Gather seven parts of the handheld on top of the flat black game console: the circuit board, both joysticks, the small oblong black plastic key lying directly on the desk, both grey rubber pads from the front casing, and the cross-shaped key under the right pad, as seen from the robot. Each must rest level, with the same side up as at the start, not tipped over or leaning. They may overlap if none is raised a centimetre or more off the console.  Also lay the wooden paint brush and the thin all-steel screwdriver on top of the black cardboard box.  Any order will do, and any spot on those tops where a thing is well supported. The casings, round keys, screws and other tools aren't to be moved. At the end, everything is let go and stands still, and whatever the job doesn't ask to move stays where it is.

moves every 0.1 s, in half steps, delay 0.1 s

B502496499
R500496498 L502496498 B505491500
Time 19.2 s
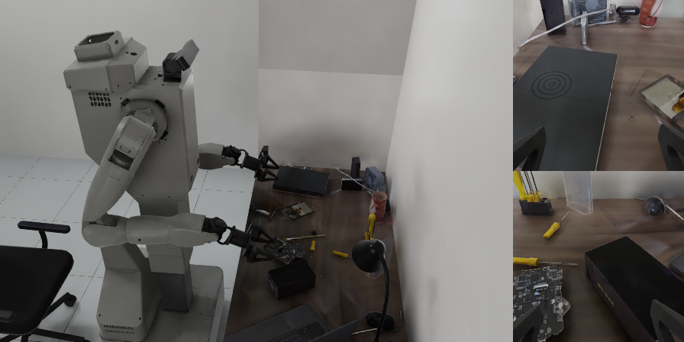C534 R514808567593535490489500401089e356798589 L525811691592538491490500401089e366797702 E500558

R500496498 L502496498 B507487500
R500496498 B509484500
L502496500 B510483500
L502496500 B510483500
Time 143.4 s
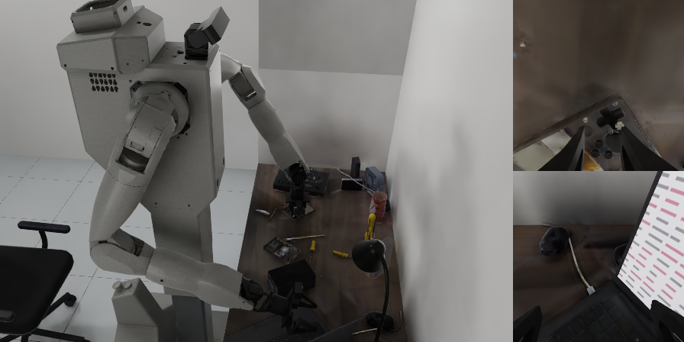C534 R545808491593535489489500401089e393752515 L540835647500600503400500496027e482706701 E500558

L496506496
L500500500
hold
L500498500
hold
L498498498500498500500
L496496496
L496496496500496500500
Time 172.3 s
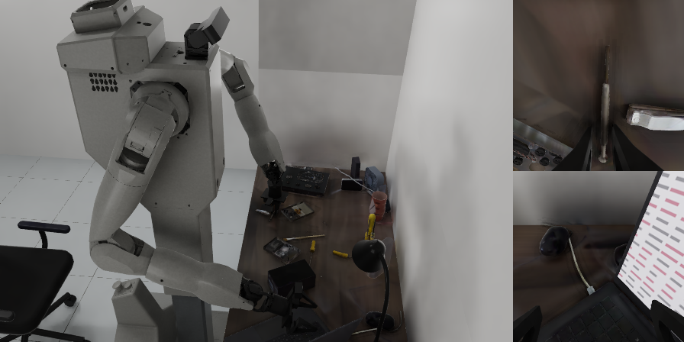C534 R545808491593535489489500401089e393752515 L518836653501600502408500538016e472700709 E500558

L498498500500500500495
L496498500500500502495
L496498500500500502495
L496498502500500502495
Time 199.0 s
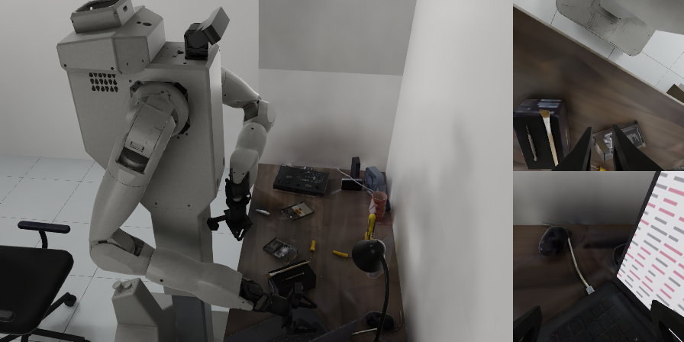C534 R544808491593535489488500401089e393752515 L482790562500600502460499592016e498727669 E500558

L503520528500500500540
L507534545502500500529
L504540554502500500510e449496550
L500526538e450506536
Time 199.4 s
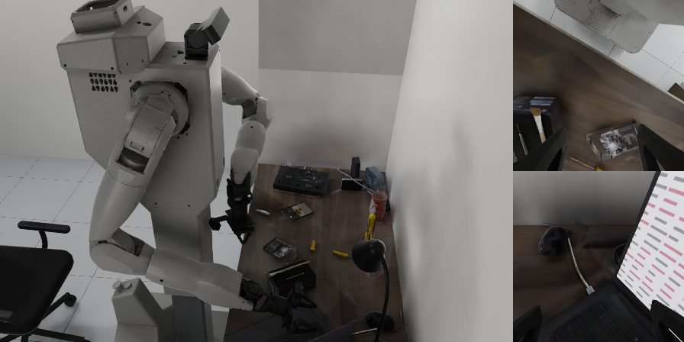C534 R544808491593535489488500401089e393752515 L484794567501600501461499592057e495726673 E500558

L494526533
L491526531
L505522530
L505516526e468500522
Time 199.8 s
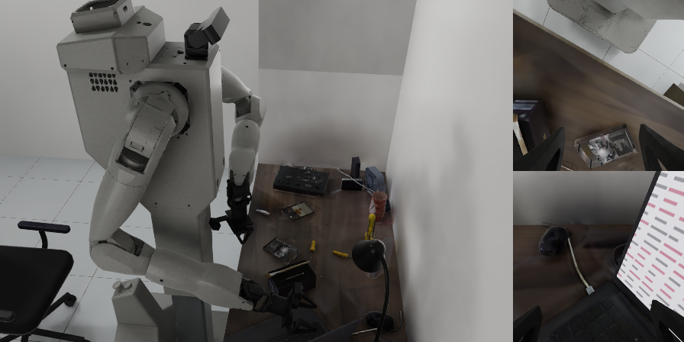C534 R544808491593535489488500401089e393752515 L483799573501600501461499592059e488727679 E500558

L504514520e466504518
L492514517
L488514519
L500510516
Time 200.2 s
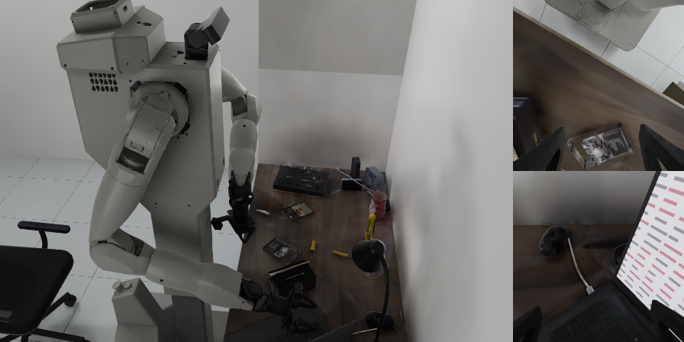C534 R544808491593535489488500401089e393752515 L484802577501600501460499592059e484727682 E500558

L504510516
L504510514e477500511
L501508512e475502509
L493508509
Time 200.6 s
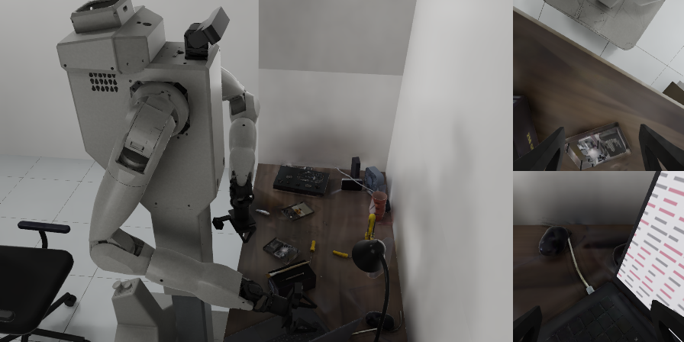C534 R544808491593535489488500401089e393752515 L486803579502600501460500592059e482726684 E500558

L491504505
hold
hold
hold
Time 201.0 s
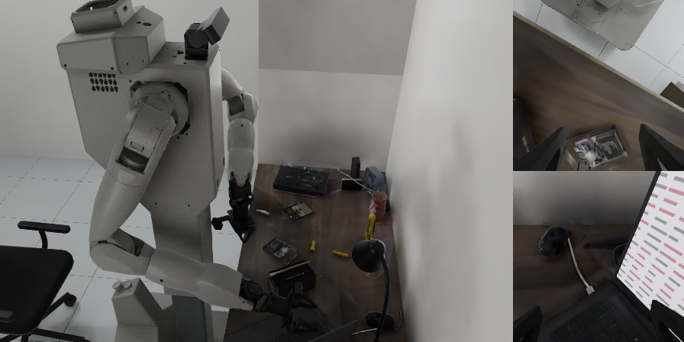C534 R544808491593535489488500401089e393752515 L484804580501600502460499592059e480726684 E500558

hold
hold
hold
hold
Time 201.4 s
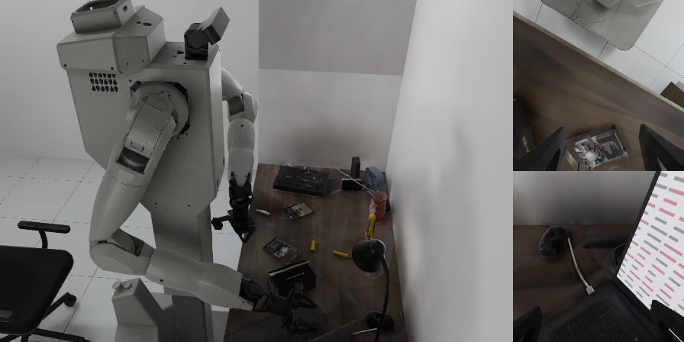C534 R544808491593535489488500401089e393752515 L484804580501600502460499592059e480726684 E500558

hold
hold
hold
hold
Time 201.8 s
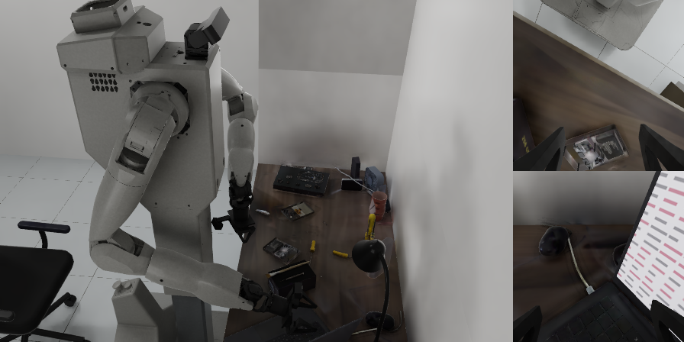C534 R544808491593535489488500401089e393752515 L484804580501600502460499592059e480726684 E500558

hold
hold
hold
hold
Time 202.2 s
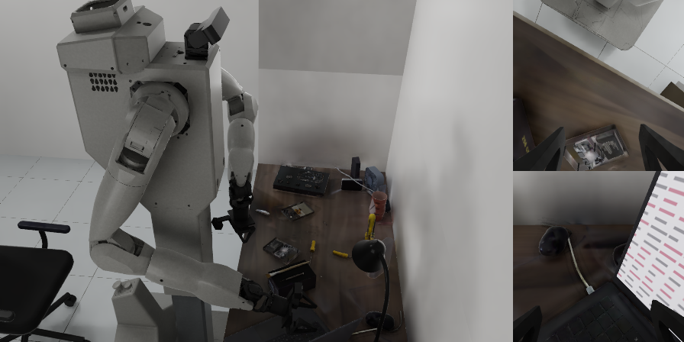C534 R544808491593535489488500401089e393752515 L484804580501600502460499592059e480726684 E500558

done
